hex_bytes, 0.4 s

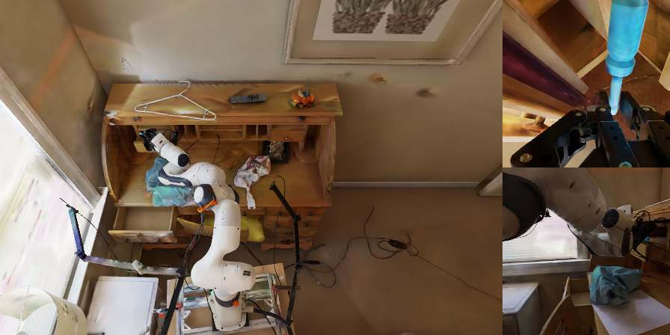R -587 1363 1142, -76 16 63, -29 79 -55, 14. Camera 1838, 0 83 56, 100 -1 0

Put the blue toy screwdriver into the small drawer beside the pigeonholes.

805810805800809805FF3
